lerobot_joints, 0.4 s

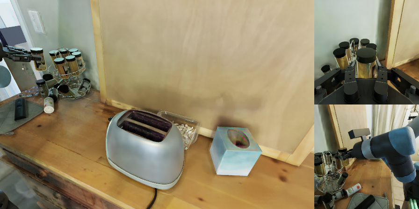R joints -151 -94 133 -190 -134 24, 435 203 264, 89 -29 -36, -33 -94 -3, 40. Camera 35 -561 526, 75 34 -57, 44 -90 5
{"j1.pos": -150.7, "j2.pos": -94.1, "j3.pos": 133.4, "j4.pos": -189.5, "j5.pos": -133.5, "j6.pos": 23.6, "grip.pos": 47}

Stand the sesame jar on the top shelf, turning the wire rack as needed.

{"j1.pos": -150.2, "j2.pos": -85.3, "j3.pos": 130.6, "j4.pos": -202.8, "j5.pos": -135.4, "j6.pos": 18.7, "grip.pos": 0}
